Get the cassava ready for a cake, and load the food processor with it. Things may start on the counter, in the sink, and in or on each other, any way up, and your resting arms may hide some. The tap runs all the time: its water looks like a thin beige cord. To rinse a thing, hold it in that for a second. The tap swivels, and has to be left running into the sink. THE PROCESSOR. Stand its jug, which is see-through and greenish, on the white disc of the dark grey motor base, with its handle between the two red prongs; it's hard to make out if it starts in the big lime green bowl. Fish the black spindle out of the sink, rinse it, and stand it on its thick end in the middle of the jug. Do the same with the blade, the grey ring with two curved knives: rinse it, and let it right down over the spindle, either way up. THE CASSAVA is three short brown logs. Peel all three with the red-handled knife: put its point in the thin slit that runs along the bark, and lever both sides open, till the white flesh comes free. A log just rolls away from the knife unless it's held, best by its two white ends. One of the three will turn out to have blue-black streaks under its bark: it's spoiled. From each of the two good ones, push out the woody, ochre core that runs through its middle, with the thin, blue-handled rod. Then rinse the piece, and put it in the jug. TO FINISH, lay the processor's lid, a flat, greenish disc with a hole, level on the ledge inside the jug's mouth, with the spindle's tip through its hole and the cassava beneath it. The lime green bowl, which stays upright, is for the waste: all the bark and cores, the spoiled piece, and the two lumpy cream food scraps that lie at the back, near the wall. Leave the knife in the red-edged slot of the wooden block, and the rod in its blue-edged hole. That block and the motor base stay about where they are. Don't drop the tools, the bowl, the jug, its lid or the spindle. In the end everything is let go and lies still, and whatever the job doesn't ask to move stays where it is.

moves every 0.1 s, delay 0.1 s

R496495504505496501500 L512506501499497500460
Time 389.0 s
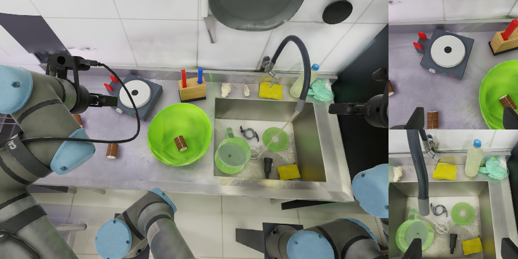C566 R606641327500587549600502495087 L429643335506588547600498492087

R493489508511493502500 L524512503499494499460
R487480515520487503500 L546522505498489499460
R484474519526484504500 L557528506497486498463
R481470522529481504500 L567532507496484498478
R481470521529481505500 L566533507496483498489
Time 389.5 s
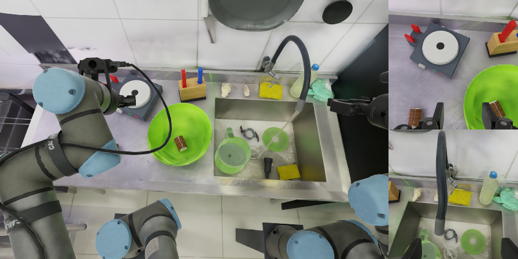C566 R602635331489575565599506510087 L442650337501589546600497503046

R480470521529481504500 L566532507496484499500
R481471521529481504500 L566533507496484499500
R484476517524484503500 L566533507496484499500
R488482513518487503500 L567532508497483498500
R494491507509494502500 L566531507497483498500
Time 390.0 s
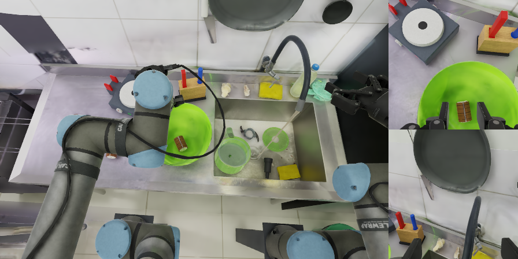C566 R592621341460536584591501542087 L475666341492592539595495532035

R498497504504498501500 L567531507497484498500
L566531507496484499500
L567531508496484499500
L566532508496483498500
L567532507497484498500
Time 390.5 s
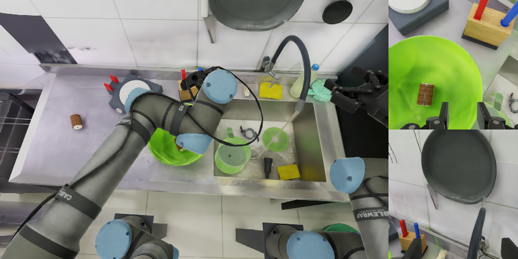C566 R591619342457530585589500546087 L505680345485594530583495555035

L566533507497484498500
L566533507497484499500
L561536507496484499500
L557539506496485499500
L549546505497487499500
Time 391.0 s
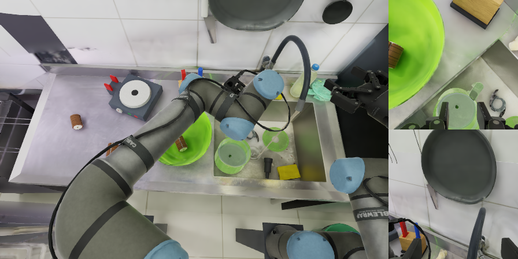C566 R591619342457530585589500545087 L534695349481596521566497575035

L543550505498488499500
L535557505498489499500
L530560506498489498500
L522567505498491499500
L517570505498492499500
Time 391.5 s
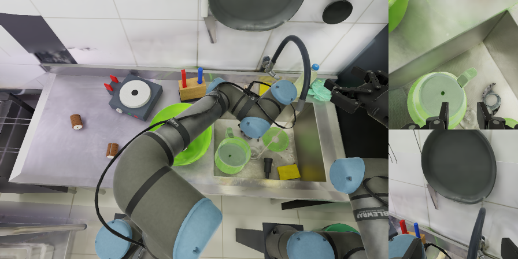C566 R591619342457530585589500545087 L551720352480597514552498586035

L513573504498493499500
L511574503498492499500
L508561502498494500500
L506548502498495500500
L505523502
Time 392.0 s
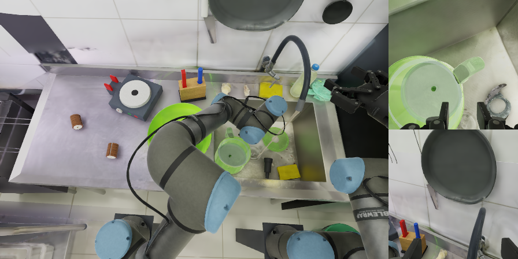C566 R591619342457530585589500545087 L556750354480597509542500591035

L502511501
hold
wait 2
L500510500
L500518500
L500533499501500501500
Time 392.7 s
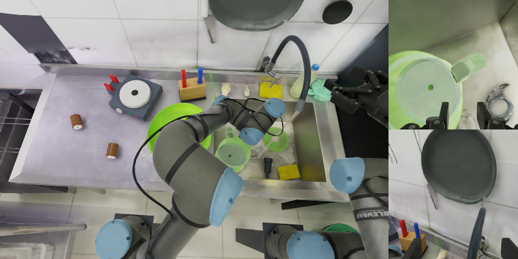C566 R591619342457530585589500545087 L557756354480598508540501591035

L501540499
L500538499
L500528499
L500520499
L500519499
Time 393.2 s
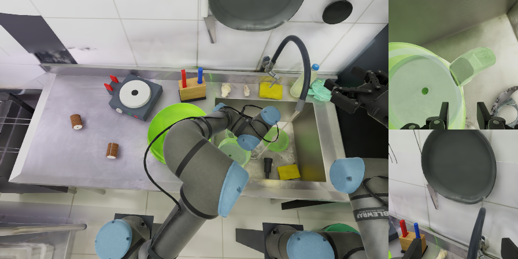C566 R591619342457530585589500545087 L557770354479597509540500592035

L500512499
L500505499
L500501499500500501464
L500500499500500501464
L500500500500500501464
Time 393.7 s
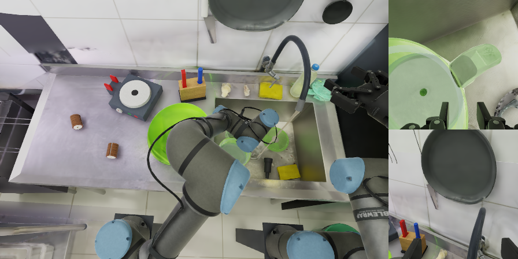C566 R591619342457530585589500545087 L557774354479597509540500592028

L500500501500500500479
L500500501500500500494
L500500501500500500495
L500500500500500500495
hold
L500489500
L500479500
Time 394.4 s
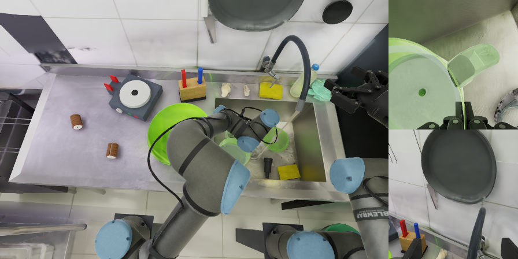C566 R591619342457530585589500545087 L557774354478597509540501591005

L498459502
L496448504
L496436505
L497432505
L498426504
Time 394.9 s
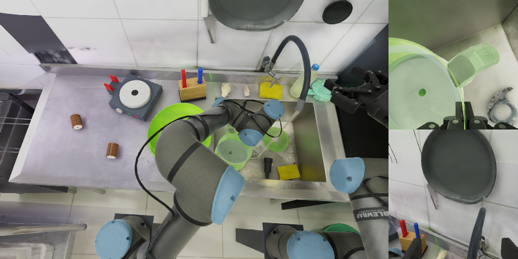C566 R591619342457530585589500545087 L556754354478597509540501591005

L498423503
L499422502
L499421503
L497421503
L495422504501499500495
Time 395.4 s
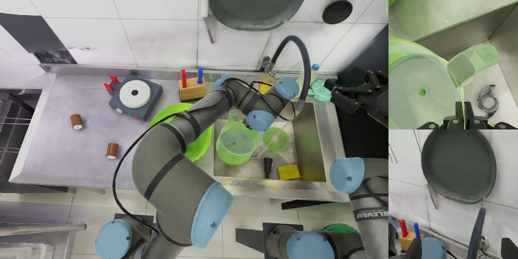C566 R591619342457530585589500545087 L555721356478597509540501591005

R503510494496496495500 L491423505501497500495
R505520489493492491500 L488423506501495500495
R511536480487486482500 L484424506500495499495
R513546476484483478500 L484424506500495499495
R516552472481480474500 L478432507500494499495
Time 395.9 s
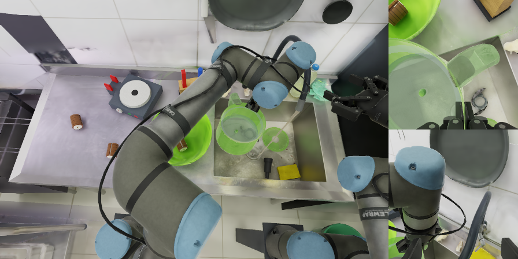C566 R593626339454541578585495553087 L551690357477597508536501593005

R516552471481480475500 L472439509501492500495
R517552471481480475500 L457458512501490500495
R517553472482480475500 L448470515501488500495
R516554475483478475500 L435486518500486500495
R515556477485477476500 L431493519500484500495
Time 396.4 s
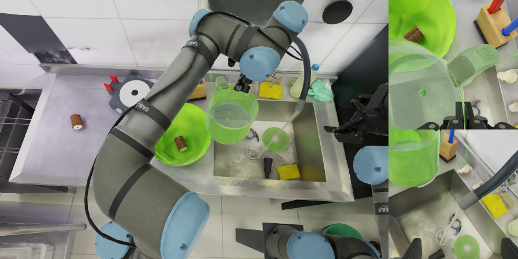C566 R601653325461581543555484582087 L533666363477597505521500598005

R512560484488474479500 L427498519500483500495
R509563488491472482500 L428498520500483500495
R506568495494468485500 L427498520500484500495
R504570498496466487500 L427499520500484500495
R504572502498464488500 L428499519501484500495
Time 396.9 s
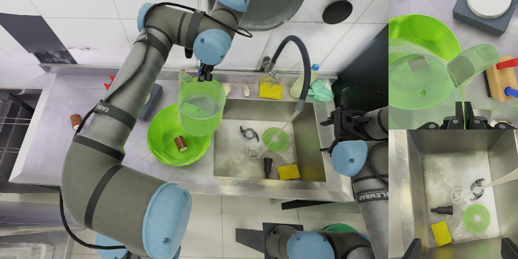C566 R606678319475595518516486598087 L503665370476597499498501600005

R504572502498464488500 L428499521501484500495
R504572501498464488500 L429500524501485500495
R503571501497465488500 L430501527500485500495
R503571502497465489500 L433503532500486500495
R503571504497465490500 L434505536500487500495
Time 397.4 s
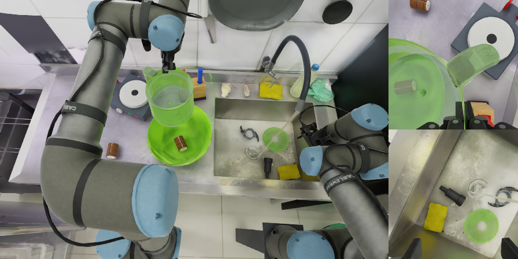C566 R608713320490599503453492588087 L468666381477597493472500596005

R500572507497465493500 L436507538500487500495
R497571509497466495500 L437507539500487500495
R494571513496467499500 L437507540500487500495
R493571515496468501500 L436507540500488500495
R491572514495472503468 L438509538500488500495
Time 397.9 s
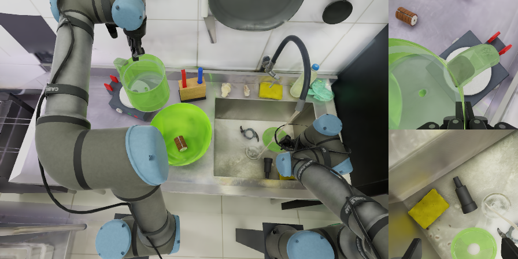C566 R607746324498600496414501552087 L438669397479597489453500588005

R489571513494475503468 L440511537500488500495
R488571507492481503468 L454522530500492500495
R488572503490485503485 L465533524500495500495
R490559499492491502500 L482535514
R491546499493494502500 L488530510
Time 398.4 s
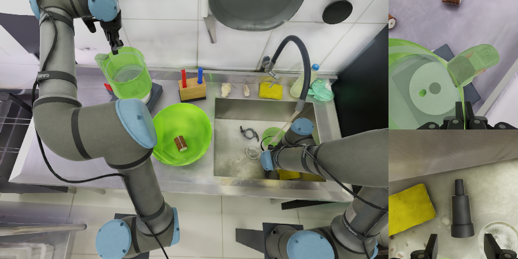C566 R602778327497599484402501521055 L416678411481597486442500581005

R495523499497497501500 L496516504
R498510500 L498507502
hold
hold
hold
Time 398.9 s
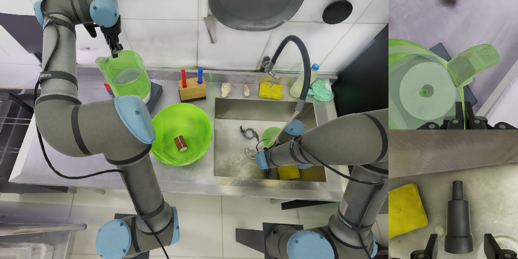C566 R601786327497598479401501517055 L414684413481597486441500581005

R500511499 L500509498
R500522498 L499517497501500499495
R500535496 L499524497
R499540495 L499521498
R499538495 L500519499
R499532494 L500517499
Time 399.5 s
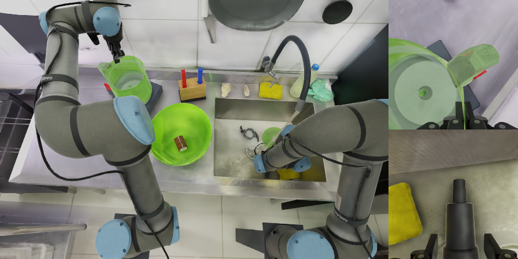C566 R601798325497598479401500517055 L413692412482597486441500581005

R499517497 L500513500
R499508498 L500513500
R499501501500500500460 L500508500
R500500501500500500460 L500504500
R500500501500500500460
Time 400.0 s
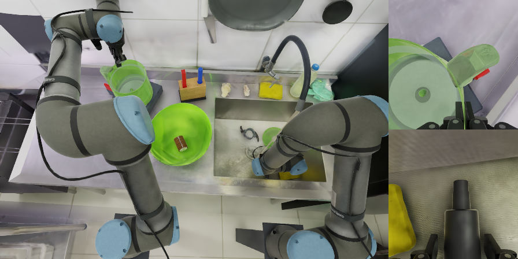C566 R601804324497598479401501517047 L413697412482597487441500581005

R500500500500500500460
R500500500500500500462
R500500500500500500462
R500487501500500500462 L500500500500500500519
R500474503 L500500500500500500519
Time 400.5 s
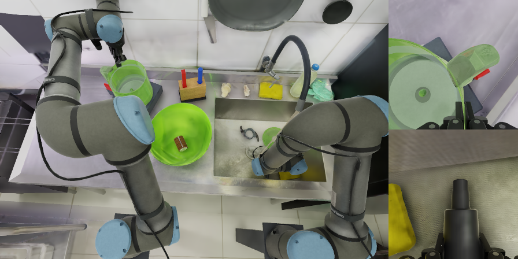C566 R601804324497598479401501517038 L413697412482597487441500581005

R501453505500503501490 L500500500500500500519
R501443506501506501490 L500500500500500500509
R501444508502518504490 L500490500
R500453509503528505490 L500480500
R500461510503536507490 L508462487
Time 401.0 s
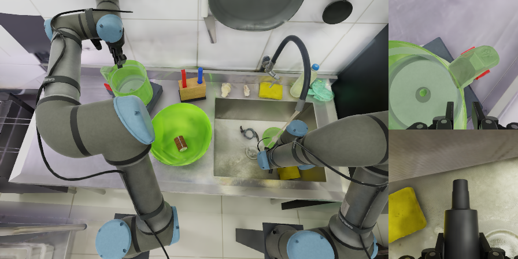C566 R601783327492598481404498529038 L413696412482597486441500581024

R499462511503536507490 L517450474
R498464509502535509490 L536455465502505496516
R497464508502535510490 L550470466503510492516
R495464506500535512490 L563485467504515487516
R495465507500535513490 L567489468504517486500
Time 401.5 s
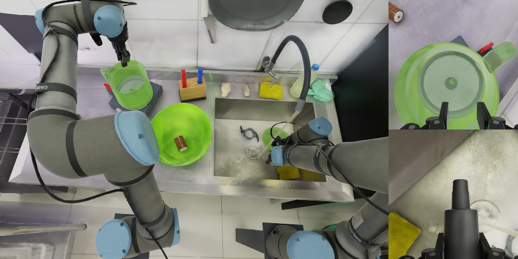C566 R600767332472596495436485575038 L427680401487599490448502585037

R493466506499534516490 L570493468504518486500
R493466505499533517490 L571493468505518486500
R492467505498532518490 L570494468504517486500
R492468505498532518490 L570495469504517486500
R492471505498531520490 L570499471503517486500
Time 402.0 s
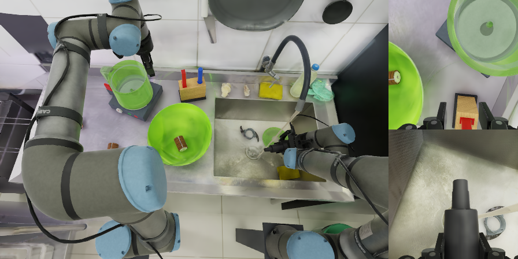C566 R596751334451586513488478597038 L459678387508600497473505596040

R492472505499530522490 L570502471503517486500
R492476506499528524490 L570505473501517487500
R491478505500527525490 L570507473500516487500
R492481505500526526490 L570511475499516487500
R492481505500525527490 L570515475499516487500
